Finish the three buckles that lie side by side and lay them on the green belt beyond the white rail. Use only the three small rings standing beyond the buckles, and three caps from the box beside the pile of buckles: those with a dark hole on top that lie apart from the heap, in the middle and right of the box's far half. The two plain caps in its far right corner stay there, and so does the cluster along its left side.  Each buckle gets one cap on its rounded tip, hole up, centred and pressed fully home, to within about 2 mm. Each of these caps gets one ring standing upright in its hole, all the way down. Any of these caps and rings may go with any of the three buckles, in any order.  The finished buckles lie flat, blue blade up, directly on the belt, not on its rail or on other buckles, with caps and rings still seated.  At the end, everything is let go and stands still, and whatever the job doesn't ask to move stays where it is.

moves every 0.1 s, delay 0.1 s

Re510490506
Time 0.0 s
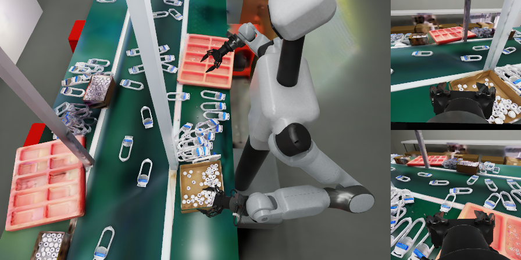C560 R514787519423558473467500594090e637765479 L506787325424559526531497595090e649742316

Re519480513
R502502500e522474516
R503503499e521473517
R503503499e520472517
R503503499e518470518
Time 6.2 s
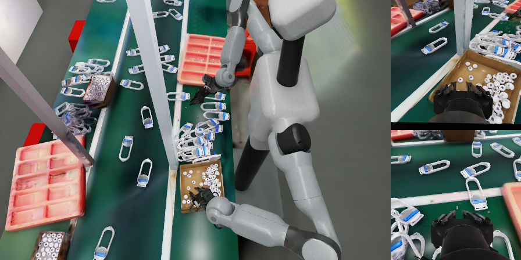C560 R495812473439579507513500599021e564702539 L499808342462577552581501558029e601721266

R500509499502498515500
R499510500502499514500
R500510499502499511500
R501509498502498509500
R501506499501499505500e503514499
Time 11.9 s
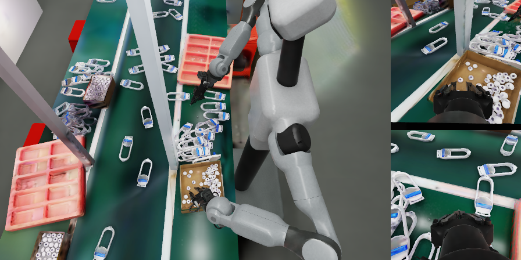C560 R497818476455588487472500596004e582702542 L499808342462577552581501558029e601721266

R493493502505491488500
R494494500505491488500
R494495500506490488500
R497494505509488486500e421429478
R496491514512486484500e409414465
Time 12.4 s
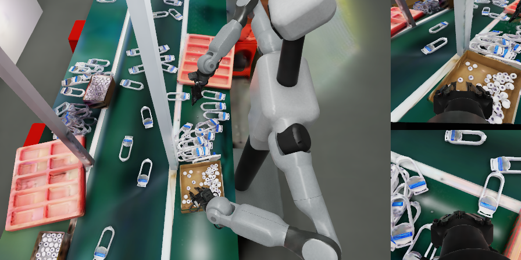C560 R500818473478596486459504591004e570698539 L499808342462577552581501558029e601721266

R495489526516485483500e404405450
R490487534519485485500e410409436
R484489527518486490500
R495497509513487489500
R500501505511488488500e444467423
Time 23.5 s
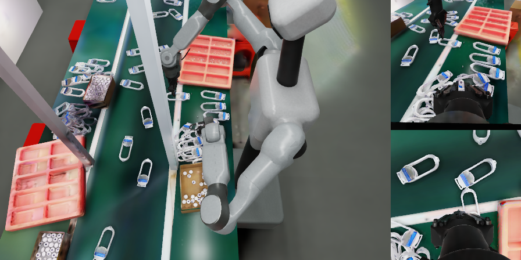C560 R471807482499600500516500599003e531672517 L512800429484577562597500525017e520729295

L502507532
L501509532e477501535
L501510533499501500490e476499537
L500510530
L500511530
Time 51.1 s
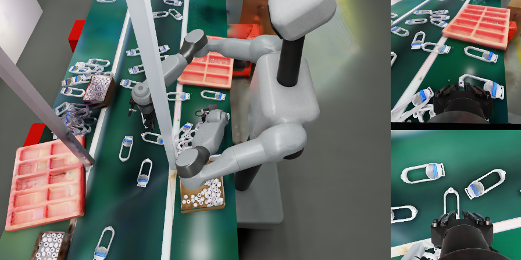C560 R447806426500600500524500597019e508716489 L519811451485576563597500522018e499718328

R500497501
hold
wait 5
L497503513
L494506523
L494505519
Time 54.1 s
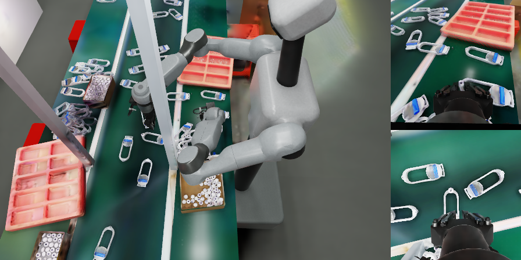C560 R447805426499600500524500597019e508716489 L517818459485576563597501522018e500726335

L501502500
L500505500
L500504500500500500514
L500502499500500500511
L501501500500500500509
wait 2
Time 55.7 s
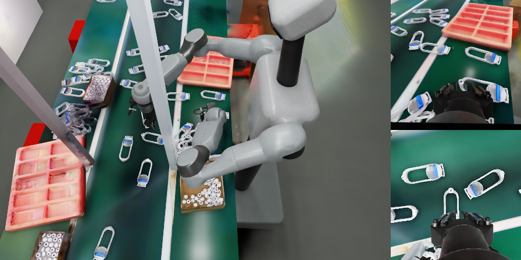C560 R447805426499600500524500597019e508716489 L517813455485577563597501523028e500723330

L500482478
L493484472
L490487471501499500500
R511501510 L493488472
R523502519500498500500 L494488471e508477472
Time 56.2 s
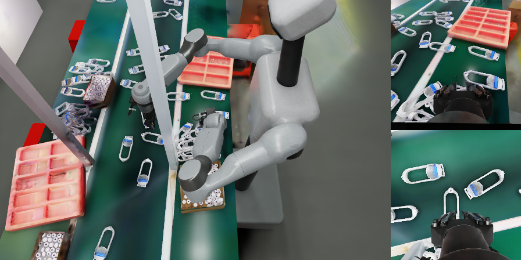C560 R448805427499600500524500597019e510716492 L515805440485576563597500523028e504713314

R528503525500496500500 L491487471501499501500e510476472
R529504526500496500500 L493490470502498501500
R530504525500497500500e517489531 L496493468
R530504525501497499500e517486529 L497493468502498500500
R529503525501497500500 L496494468503497502500
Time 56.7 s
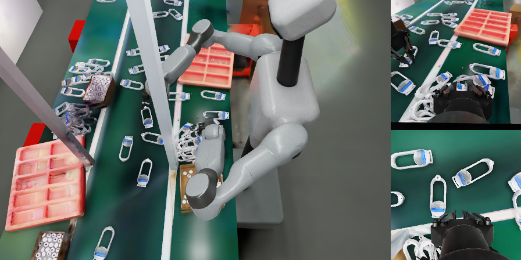C560 R461806437499600500518501598019e517714505 L511801426483574565597500526028e510706299

R530503522500497500500 L500498467503497501500
R532504521500497500500 L501499468504497500500e535500463
R534506518500497500500e519488523 L499499467504497501500e539501464
R536506516500497499500e519486521 L500500467503497501500
R534504517501496500500 L501500468503497501500
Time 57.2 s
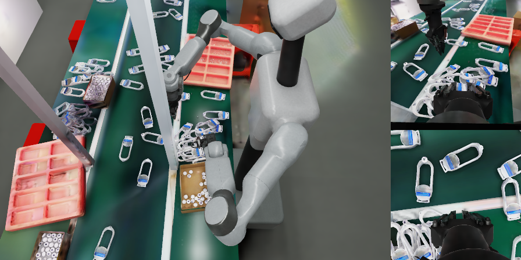C560 R477808446499600500512501599019e527710517 L510800409477569569595501530028e527703281

R533504513500497500500 L499499468504497501500
R537505511500497499500 L499500466504497500500
R537506510500497499500 L498500466503496501500e548500476
R537507509500497500500e519491515 L497501466503496501500e549502480
R538507509500497500500e519490514 L498500467504496501500
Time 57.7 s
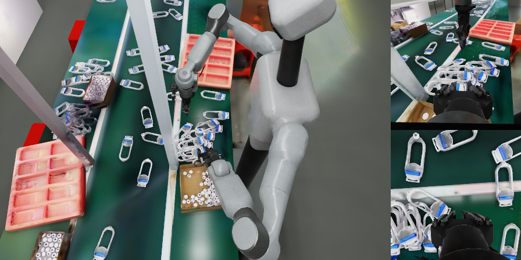C560 R496810452499600500506500600019e537708526 L510799391472563572594500535028e551701267

R537505511500497499500 L495500466503496502500
R525513507 L494505465503496501500
R515522504500499500500 L491507464504496501500
R512523503 L491509467503496501500
R509516501 L488514470501494501500
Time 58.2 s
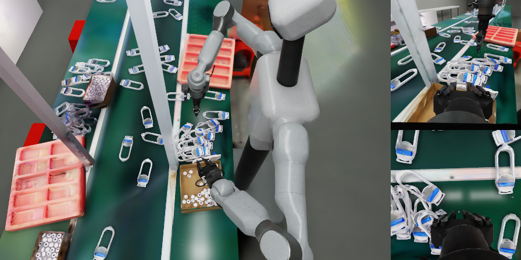C560 R506816455498600500503500600019e543707530 L507800376467557575592500540028e567700262

R504510500 L486518473501493501500
R501507500 L486519475500494500500
R501505500e496497498 L492513484500496500500
R501503500e496496498 L492509489500497500500
R499502500 L493511490500497500500
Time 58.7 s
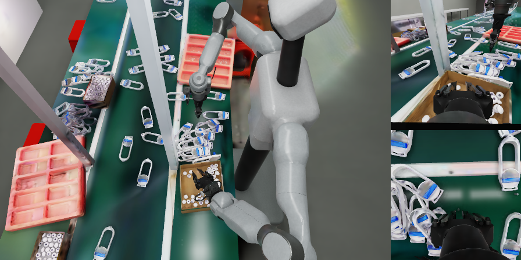C560 R508820455499600500503500600019e543708530 L502807366460555573588501548028e569701262

R499502500 L491511489500497500500
L494510491
L494507493500498500500e500504500
R500502500 L496506494e501504500
L497504495500498501500
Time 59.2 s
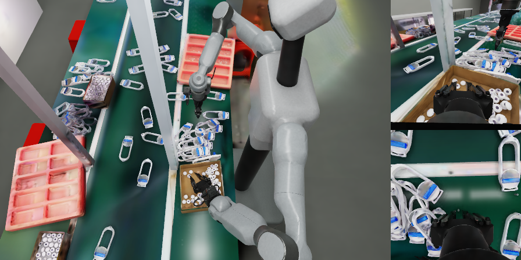C560 R508820455499600500503500600019e542708530 L499811362457555572586500551028e567702262

L495503495
L497503497
L497504496500499500500
R500501500 L497504496
L498503497
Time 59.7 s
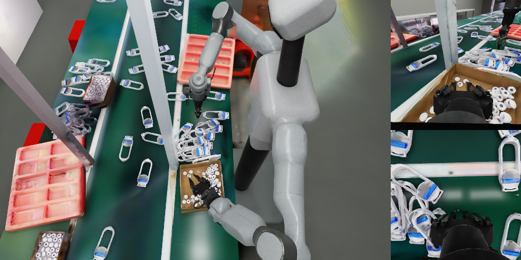C560 R508820455499600500503500600019e542708529 L497813361455554571585501553028e566703263

L499501498
hold
hold
hold
R500500500500500500480
R500500500500500500480
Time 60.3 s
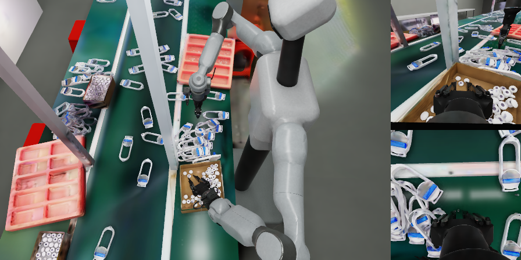C560 R508820455499600500503500600011e542708529 L497813360455555571585501553028e566703263

R500500500500500500489
hold
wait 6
R500493500
R500486500
R510480503
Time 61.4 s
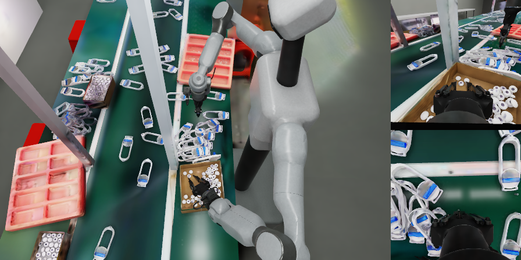C560 R508819455500600500503500600003e543708530 L497813360455555571585501553028e566703263

R521478506
R522486507
R516495506
R512500505
R511500503
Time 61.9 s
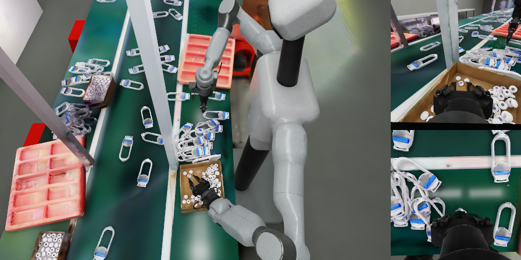C560 R516813457499600500503500600003e549705534 L497813360455555571585501553028e566703263

R510500503
R508500503
R506500502e502495501
R506500501e501495501
R505499502
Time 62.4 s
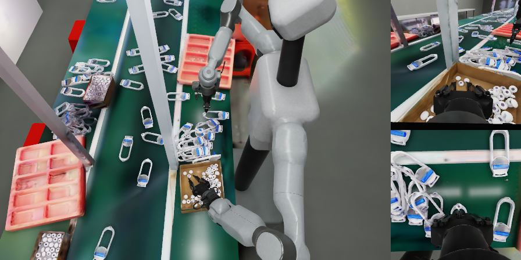C560 R520814459499600500503500600003e552704535 L497813360455555571585501553028e566703263

R505500501
R503500501
R502499500
hold
hold
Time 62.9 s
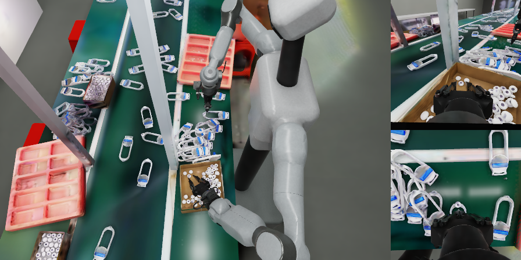C560 R521814459499600500503500600003e553704535 L497813360455555571585501553028e566703263

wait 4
R495501501
R491501501
R490501500
R492501499
R494503499
R496504499
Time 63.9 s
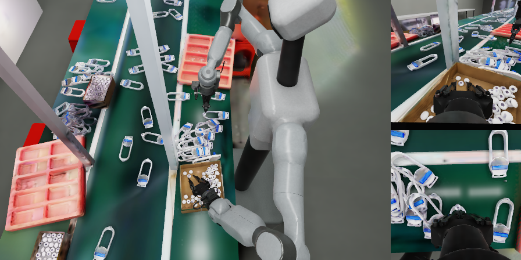C560 R518814459499600500503500600004e552704535 L497813360455555571585501553028e566703263

R497504500
R499504500
R500505500
R500506499
R499506500
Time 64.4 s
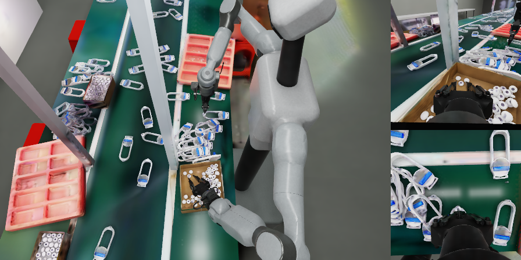C560 R518816459499600500503500600004e551704534 L497813360455555571585501553028e566703263

R500505500
R500503501
R499501499
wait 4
R500500500500500500517 L495507507
R500500500500500500517 L491513515
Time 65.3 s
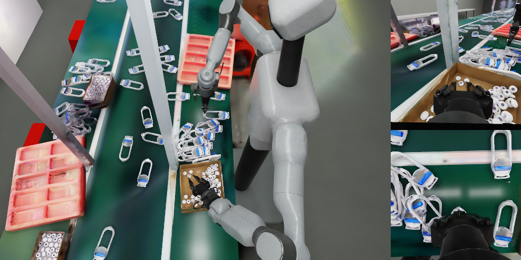C560 R517817459499600500503500600005e550705534 L496813360455555570584501554028e565703263

R500500500500500500514 L494513513
L499511505
R500495500 L500509500
R500490500 L501508500
R514491506 L500505500
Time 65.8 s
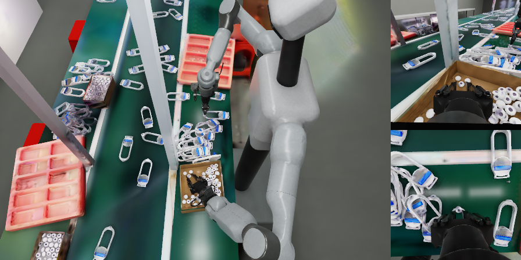C560 R518816459500600500503500600020e551705534 L494818364455555571585501553028e557706265

R527495511 L500503500
R533498512 L500502501
R531507511 L501501501501500500481
R529516510 L501501501501500500481
R521516506 L501501500500500499487
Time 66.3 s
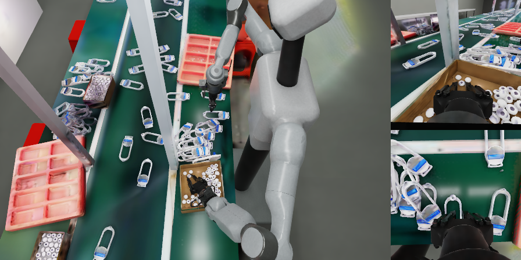C560 R530818464498600500502500600020e561704538 L494819364455554571584501554018e556707265

R511512502 L501501500500500499492
R502508501 L501501500500500500492
R501506501 L501501500500500500492
R500503500500499500480 L501495500
R501501500500499500480 L501489500
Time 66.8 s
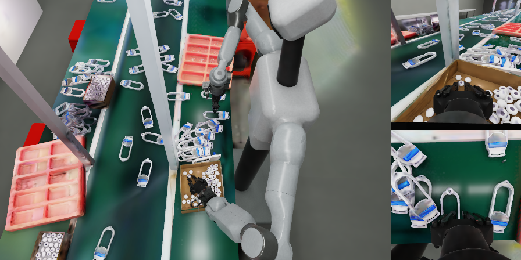C560 R532821465499600500503500600015e563705539 L494819364455554571584500554017e557706265

R501500500500500499489 L500475501
L499464503
R500500500500500500495 L497464504
R500500500500500500495 L497479504
L498492503
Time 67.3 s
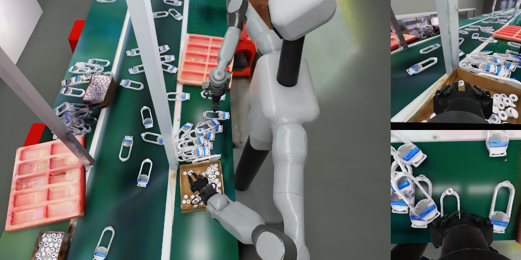C560 R532822464499600500503500600005e563705539 L495809364455555571584500554017e565702263

R500499504 L499497501
R500498508 L499497501
R500494511 L498497501
R499492512 L498497501
R499484509 L499498501
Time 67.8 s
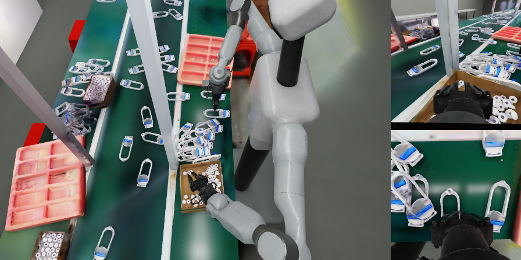C560 R533821468500600500502500600005e566704540 L494808364455555571584500554017e566702262

R498480506
R497483504
R497485502
R499486500
R498488499
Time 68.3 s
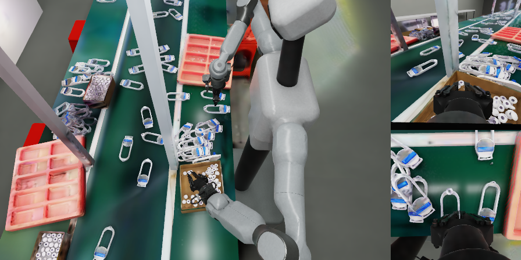C560 R533813470500600500503500600005e573701541 L494807364455554571584500554017e566702262

R498490500
R498492500
R498493500
R499493499
R499493499
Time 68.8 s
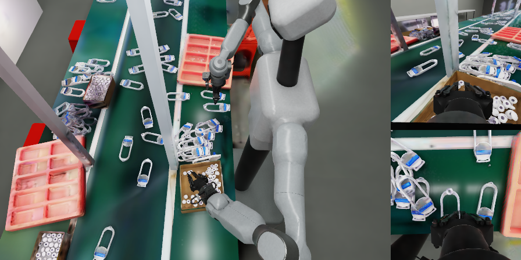C560 R533809470500600500503500600005e575701541 L494807364455554571584500554017e566702262

R499494499
R499495500
R499497500
R499498500
hold
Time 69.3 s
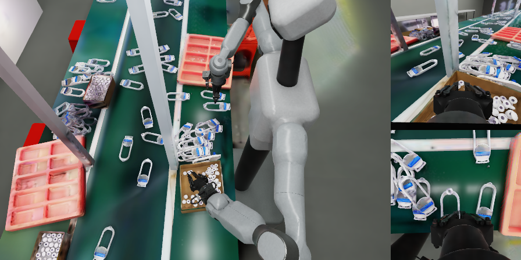C560 R533807470500600500503500600005e573700541 L494807364455554571584500554017e567702262

hold
R486498493 L511493507500503500490
R473499487500501500495 L523486514500507500490
R464499485501502501495 L528483519500508500490
R464499485 L523486524500507500490
R463499484500501501495 L520488530501507500490
R464499485500502501495 L518489531501507500490
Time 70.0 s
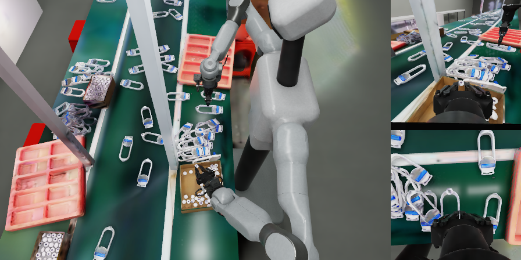C560 R520807464500600500506500600005e560701538 L505801372463555575590501544017e570701262

R465499485 L511494533500505500490
R465499484500502501495e463493483 L505497537500504500490
R464499484e464492482 L505499538501504499490
R464498485501502501495 L504500537501504499490e471516509
R465499484 L504501536500504500490e472519511
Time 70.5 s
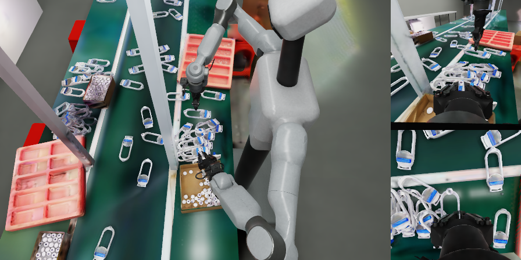C560 R502807456500600500510500599005e542699530 L509799391470554578593501536017e555705266

R465499484500502500495 L503500537
R465499484 L504500537500503499490
R464499483500502501495 L505500537500504499490
R465499483500502501495 L502500536500504500490
R467499481500502500495 L502501535500504500490e475521519
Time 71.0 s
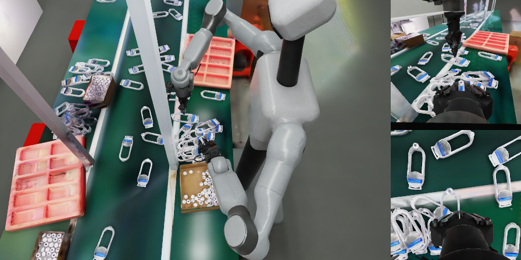C560 R486806450500600500514500599005e530700521 L510799409474554580595500531017e540713273

R468500480500502500495 L501502535500503500490e477523520
R470502478500502500495 L501502535500502500490
R472503476500502500495 L502503536500502500490
R473502473499502500495 L502505536500502499490
R474502472 L502506535500502499490
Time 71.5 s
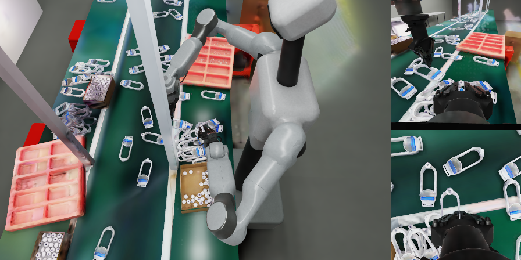C560 R470806440499600501518499598005e520706510 L511799427478554581597501526017e527722285

R476503471499502500495 L501506534e486525526
R477503469 L502507534e489527527
R478503469500501499495 L502507535500501500490
R479503468500501499495 L501508535
R480504466500502500495 L500510534
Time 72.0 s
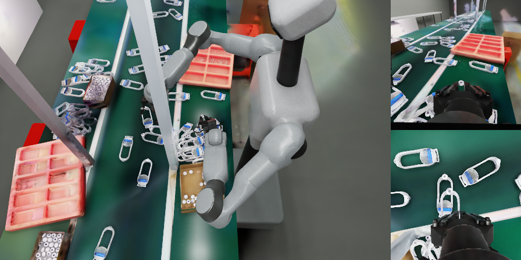C560 R457807426500600500521500598005e510713495 L513802447480554582597501523017e518734302

R480503467 L502510534e495525530
R480504467500501500495 L502509534e498525530
R480504468499502500495 L502509535
R480505468e492514461 L501509535
R487515477e497519470 L501510534
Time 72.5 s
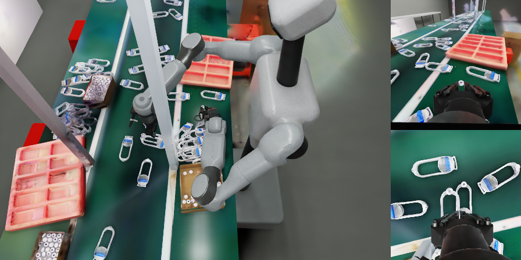C560 R447809413499600501524500597005e504716480 L514805464480554582597501523018e515744317

R496527484 L501510534500501500490
R499533491 L501510534
R499522496 L500510534e504517533
R501512498 L501510534e506518533
R500507499e503512496 L501510534
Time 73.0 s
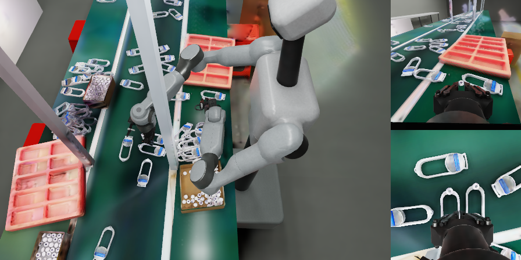C560 R444819408499600500524500597005e504723471 L516808482481554582598501522018e514750333

R500507499e504513496 L500507520
R503508497 L499505505
R501504498500501500515 L498504499
R500501499500501500515 L500502500
R500501499500500500513
